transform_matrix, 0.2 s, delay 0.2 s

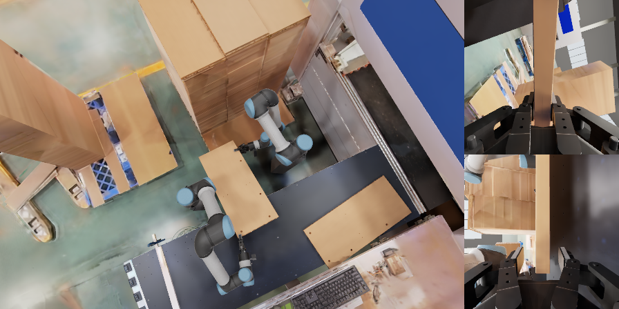R 404 -224 74, -92 24 -32, 33 0 -94, 45. L -211 30 -142, -16 -99 -5, -32 0 95, 17. Camera 196 -194 1941, -18 8 -98, 42 91 0
right matrix: 0.230 0.330 -0.916 0.404 0.970 0.001 0.243 -0.224 0.081 -0.944 -0.320 0.074; gripper: 0.045
left matrix: 0.933 -0.325 -0.155 -0.211 -0.165 -0.001 -0.986 0.030 0.320 0.946 -0.055 -0.142; gripper: 0.017

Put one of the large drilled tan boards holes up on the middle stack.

right matrix: 0.266 0.329 -0.906 0.392 0.959 0.001 0.282 -0.213 0.094 -0.944 -0.315 0.071
left matrix: 0.934 -0.323 -0.155 -0.212 -0.165 -0.001 -0.986 0.030 0.319 0.946 -0.054 -0.142; gripper: 0.000
